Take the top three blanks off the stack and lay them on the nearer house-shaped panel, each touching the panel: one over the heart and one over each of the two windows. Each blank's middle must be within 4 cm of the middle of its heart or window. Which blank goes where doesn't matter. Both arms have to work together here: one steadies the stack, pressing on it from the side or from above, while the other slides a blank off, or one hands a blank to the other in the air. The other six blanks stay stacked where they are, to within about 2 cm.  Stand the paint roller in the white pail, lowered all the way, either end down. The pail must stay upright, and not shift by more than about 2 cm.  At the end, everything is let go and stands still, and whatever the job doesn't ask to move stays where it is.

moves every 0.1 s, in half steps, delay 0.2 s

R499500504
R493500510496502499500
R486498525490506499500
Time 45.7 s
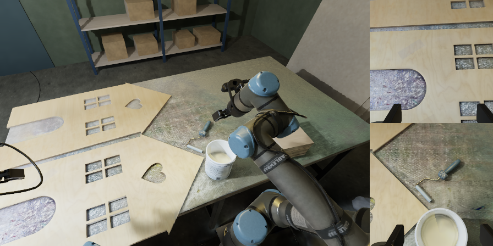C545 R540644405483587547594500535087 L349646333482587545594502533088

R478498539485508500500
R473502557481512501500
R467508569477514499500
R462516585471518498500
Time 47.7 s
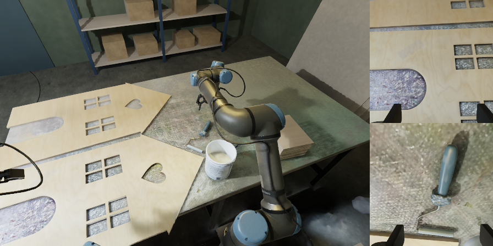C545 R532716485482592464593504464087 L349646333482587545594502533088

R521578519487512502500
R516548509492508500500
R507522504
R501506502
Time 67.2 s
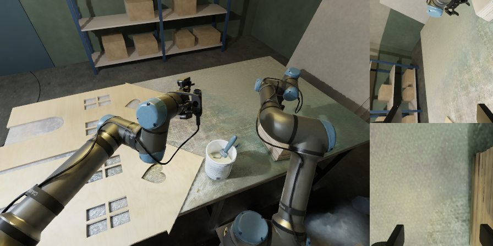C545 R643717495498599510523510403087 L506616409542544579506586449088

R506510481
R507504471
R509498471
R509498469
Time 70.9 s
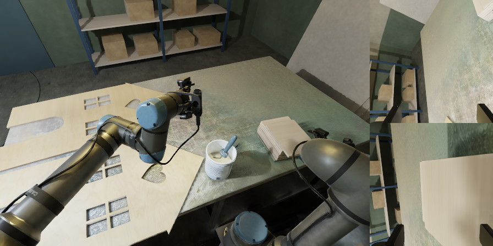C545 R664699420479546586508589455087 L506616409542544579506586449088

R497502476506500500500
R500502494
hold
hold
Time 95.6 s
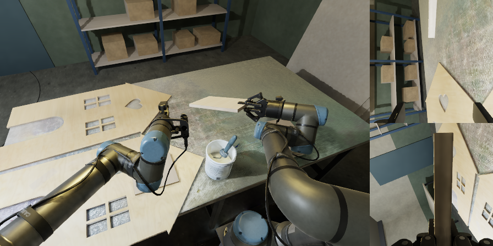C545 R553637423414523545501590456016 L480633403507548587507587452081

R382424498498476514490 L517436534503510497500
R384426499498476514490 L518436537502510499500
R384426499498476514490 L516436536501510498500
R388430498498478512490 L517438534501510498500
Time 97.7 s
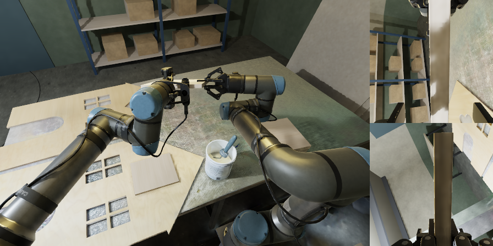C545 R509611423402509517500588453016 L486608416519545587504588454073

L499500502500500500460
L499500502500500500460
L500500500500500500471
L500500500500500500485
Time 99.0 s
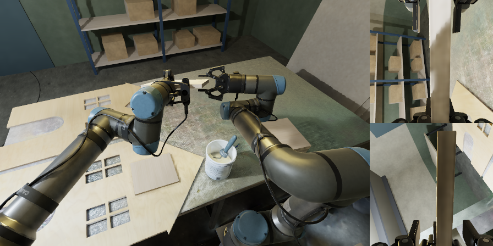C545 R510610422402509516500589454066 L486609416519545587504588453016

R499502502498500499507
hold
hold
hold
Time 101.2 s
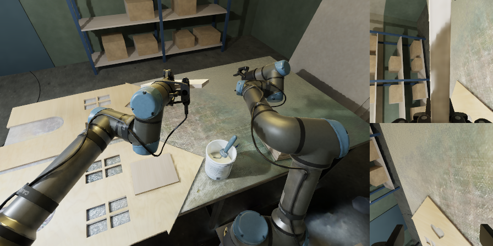C545 R583674504458574552510561421087 L486609416519545587504588454016

R665628491464508466500
R719664473454506457500
R695644454455502462500
R667618445459500469500
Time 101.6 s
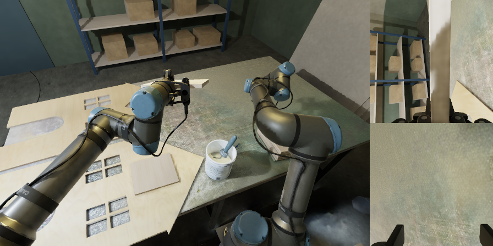C545 R609695504476589538515542411087 L486609416519545587504588454016

R635592446466498475500
R601568455474498484500
R561542470482498490500
R527518487491498495500
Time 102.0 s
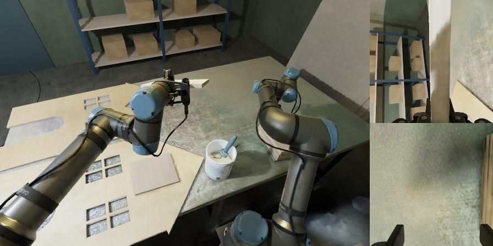C545 R640716494496599514521514403087 L486609416519545587504588454016

R507506496
hold
hold
hold
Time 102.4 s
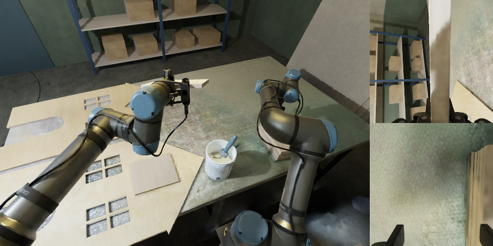C545 R644718493498599510523510403087 L486609416519545587504588454016

L496506505
L484524518
L466552536500496500490
L446586555499492502490
L428612566501488502490
L407636573501486504490
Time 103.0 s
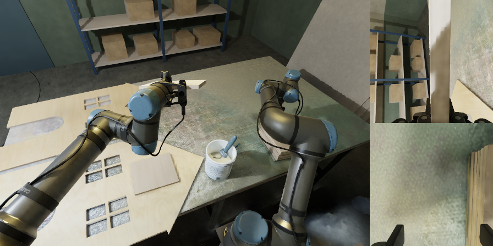C545 R644719493498600510523510403087 L483613420518544588504589454016

L389656571501486504490
L370670566501484504490
L351682554501482504490
L339688536501482504490
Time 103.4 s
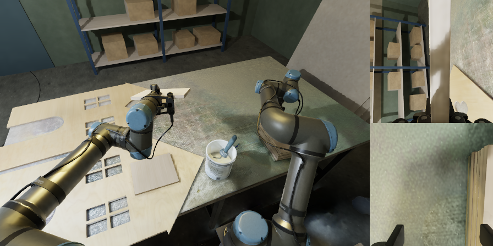C545 R644719493498600510523510403087 L466637432510544589506589456016

L331692514501482504490
L325690492501480504490
L326682469501480504490
L330670447499480504490
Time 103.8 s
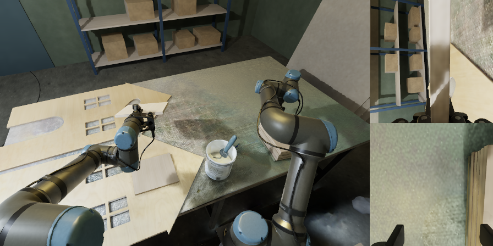C545 R644719493498600510523510403087 L437670438499543590509590458016

L340656429499480504490
L352638414500480506490
L368620404500482506490
L384602399501484504490
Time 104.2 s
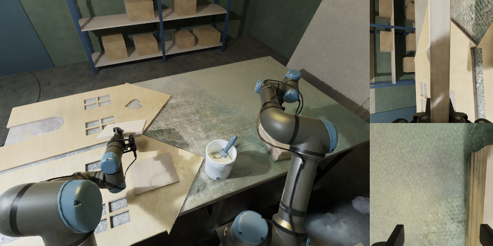C545 R644719493498600510523510403087 L404702426484542589512591460016

L401584399499484504490
L420566403499486504490
L436552414499488504490
L451538427499490502490
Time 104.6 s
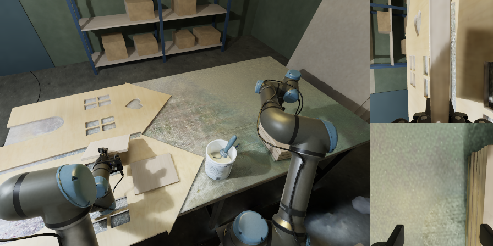C545 R644719493498600510523510403087 L386716410475541588513591461016

L466528446499492502490
L481516467
L492510485
L497504495
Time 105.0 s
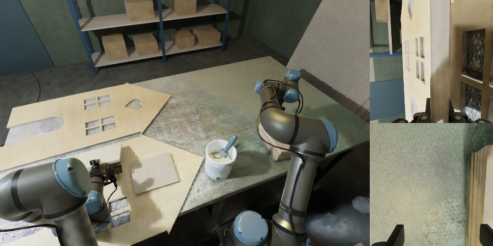C545 R644719493498600510523510403087 L378722398469540586514592462016

L501504498
hold
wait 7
R499508504 L500512500
R498516508 L498524499
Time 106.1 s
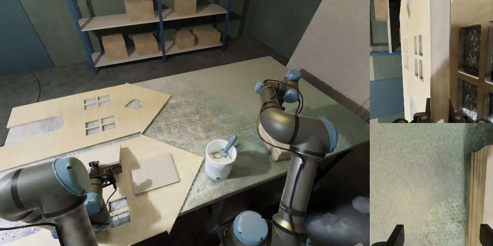C545 R644719493498600510523510403087 L377723397469541586514591462016

R498516508 L498522501
R495516509 L498520501
R495520509 L499520502
R496528513502502501500 L500520500500500500540
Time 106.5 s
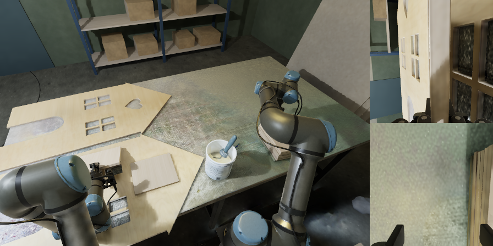C545 R644721493498600510523510403087 L377726397469541586514591462016

R496528513 L499512502500500500540
R495528511 L503510497500500500540
R494526507 L504514493500500500540
R498514493 L506518487497500497540
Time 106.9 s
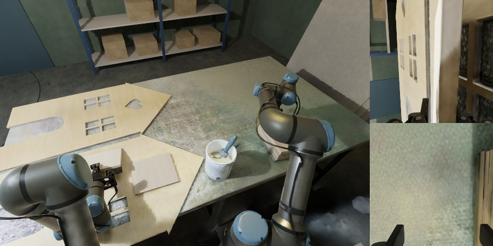C545 R644725496498599511522511403087 L377729397469541586514591462032

R502506480 L506520485493500496537
R505498470 L508518481487500494525
R507492471 L506514479485498495513
R507494471 L509508478485498495500
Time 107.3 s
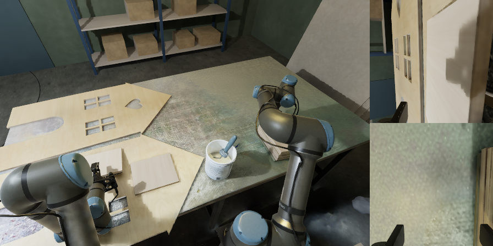C545 R643728494498599510522510403087 L378733394470544585515590459081

R507494471 L509506478485500495500
R507496471 L511500476489500495500
R505494470 L509500476493500496500
R505496468 L510500474
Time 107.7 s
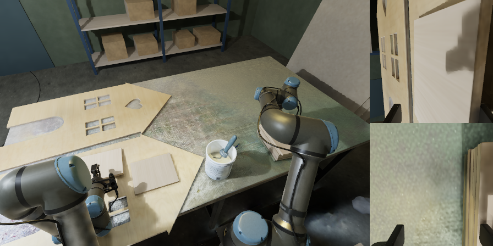C545 R645728488498599510522511403087 L380735390471554579518584449088

R507494469 L510500472
R507496471 L510496472
R506494473 L510496472
R503474484 L512474472
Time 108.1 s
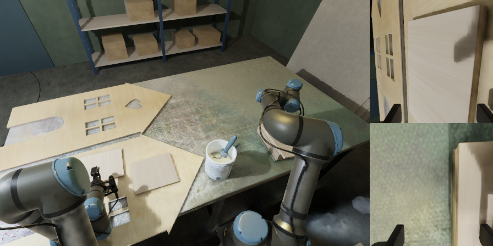C545 R646728483498599510522511403087 L381735385471555578520584449088

R502452492 L512454472
R508430461517500505500 L511432478
R516424424533500508500 L508430481
R524422390547500512500 L506426485
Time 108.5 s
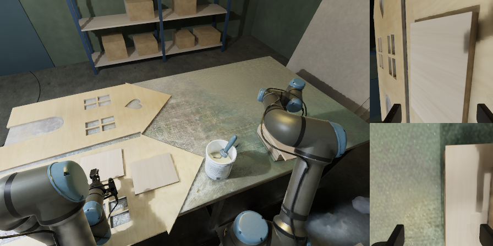C545 R647722480497599512522512403087 L383729380471555578520584449088

R525422395545500509500 L504428487
R524424392547500510500 L503428490
R521422394545500509500 L502428492
R519434408539500509500 L504438495
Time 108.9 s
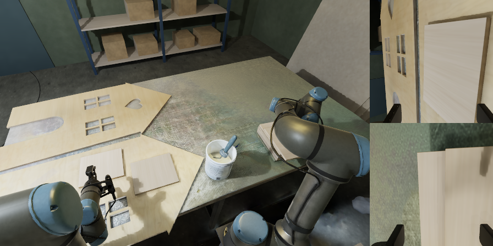C545 R651708460491592539520540411087 L384716378471555578520584449088

R516444425531500507500 L502448499
R508470459518500503500 L502472501
R503484482508500500500 L500486500
hold
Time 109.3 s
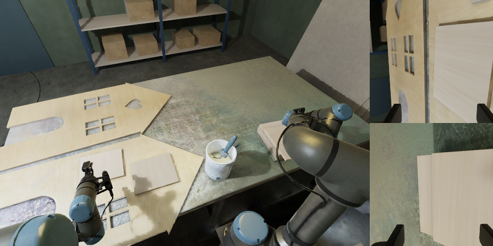C545 R655698446487581557517559421087 L384706377471555579519584449088

hold
R501502498504500501500
R510510488509500505500
R523524473518500510500
R534534456528502512500
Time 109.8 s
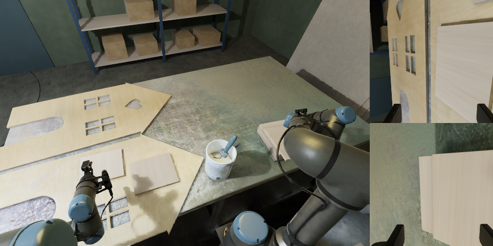C545 R655699446486579559517561422087 L384706377471555579519584449088

R537538438536502513500
R537536419540502512500
R529530404541500510500
R519522395541500508500
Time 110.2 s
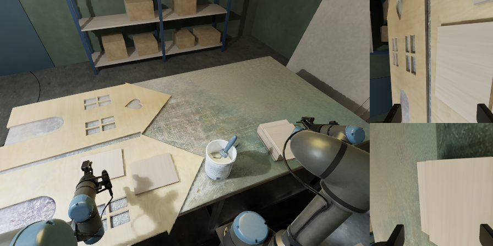C545 R661704438482567572512574434087 L384706377471555579519584449088

R507514393538500505500
R498508401535500502500
R491504418527500500500
R491502447516498501500
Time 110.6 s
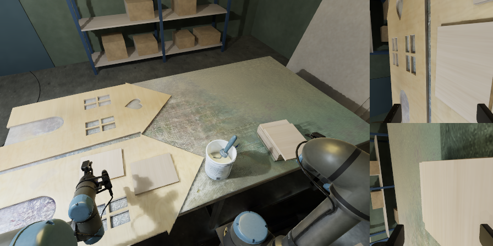C545 R664707419480546586508589454087 L384706377471555579519584449088

R495502475506498500500
R497500495
hold
hold
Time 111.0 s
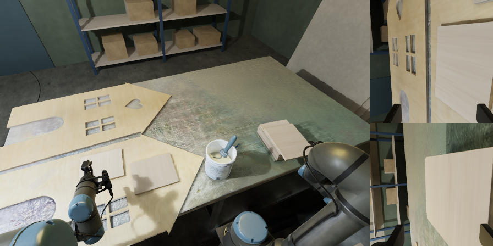C545 R663707411479538590509593463087 L384706377471555579519584449088

hold
R498512499
R496524501500502500500
R496534501
R496536501
R498534501
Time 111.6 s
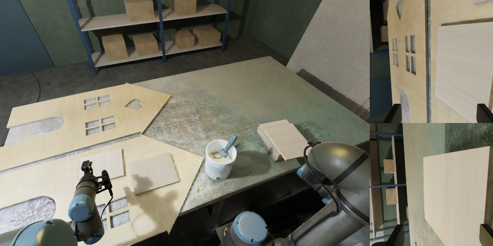C545 R662711411480538590509593463087 L384706377471555579519584449088

R496536501
R498530501499502502500
R495528509
R494524519
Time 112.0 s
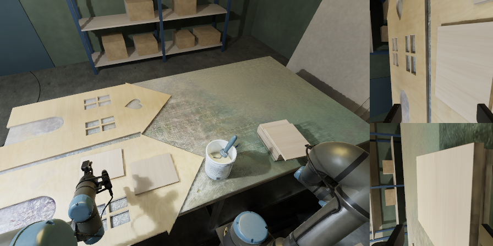C545 R662717411480538590508593463087 L384706377471555579519584449088

R493524525
R494518527
R495512530
R495510532
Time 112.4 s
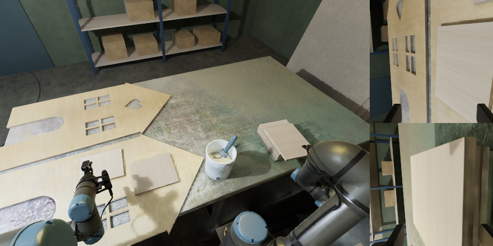C545 R661721414480538591508593463087 L384706377471555579519584449088

R495508532
R493510531
R494508527
R497494516500500500483 L504494501500502500493
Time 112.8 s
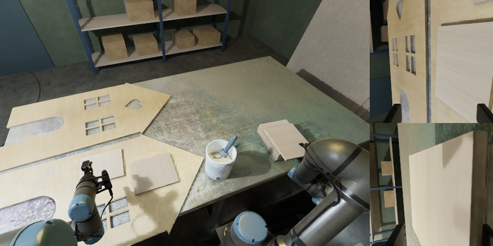C545 R660722420480538591508593463087 L384706377471555579519584449088

R499478504500500500483 L507488504500506500493
R501456498500500500463 L512478508500508500493
R501446498502500501479 L514474510501510498500
R501440498502500501460 L517468511501510498500
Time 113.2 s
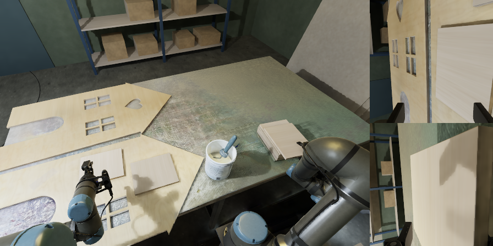C545 R659720422480538590507593463069 L385704377473555579518584448081

R501440498500500500472 L517468511501510498500
R501444496500500500460 L516472511501508498500
R501452496500500500468 L514478508499508498500
R492462498502500501475 L512480508499508498500
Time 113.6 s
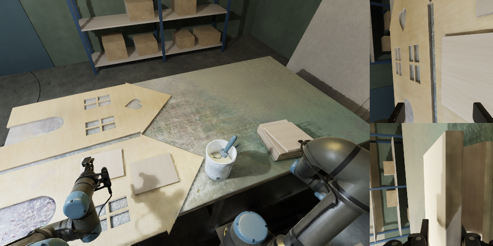C545 R659709422480538590507593463024 L388699379478555581516583447081

R484462497500500500483 L510476507501508498500
R454448495499498502483 L519462512501512498500
R428434491499498504483 L528450517501516496500
R401422489500498506490 L535434523499520496500
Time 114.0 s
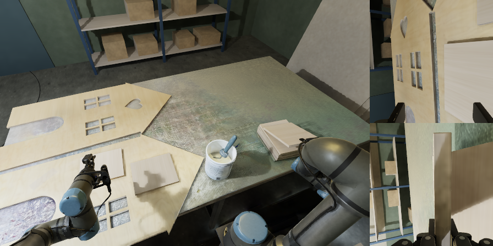C545 R657703421480538590507593463016 L391695380484556581515583446081

R393422489500500508490 L537434523500522494500
R387420487500500508490 L539428524500524494500
R387422487500500508490 L539430522502524494500
R387422487502498507490 L539428522502524494500
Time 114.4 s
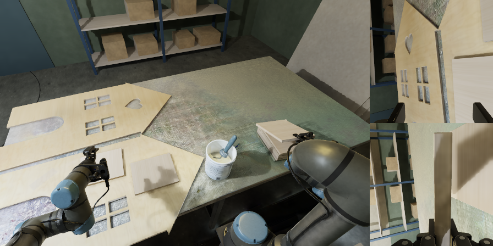C545 R638689419477537590502593462016 L398684384497557582510582444081

R387422487502498507490 L539428522501524496500
R387422487500498506490 L539430522499524496500
R388424485500500508490 L541430523499522496500
R387424487500500508490 L541430523500522494500
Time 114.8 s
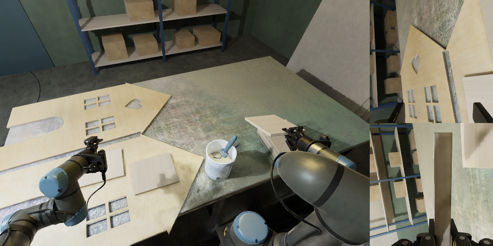C545 R618676416475536590498593463016 L405671388511556582504582443081

R388424485500500508490 L541428525500524494500
R387422487500498508490 L539428522500524494500
R388424485500498508490 L539428522500524494500
R387424487500498508490 L539432522500522494500
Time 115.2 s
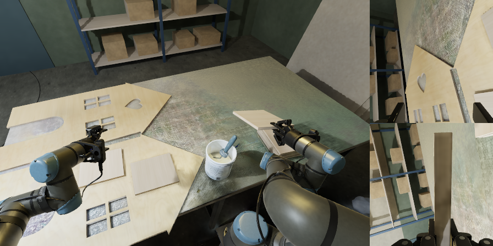C545 R598662414473535590494592462016 L413659392525556579499582442081

R386424485500500506490 L541432523502524494500
R388422485500500508490 L541432523502524494500
R388424485500500508490 L541430523500524494500
R387422487500498508490 L541430523499524496500
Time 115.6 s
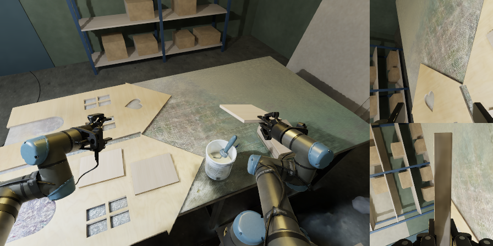C545 R580651412471535589490592461016 L419648395536555575495582443081

R387420487502498507490 L541430523499524496500
R388420485502498509490 L541432523499524496500
R388420485502500509490 L541432523500524494500
R428446489500500506490 L525456514501516496500
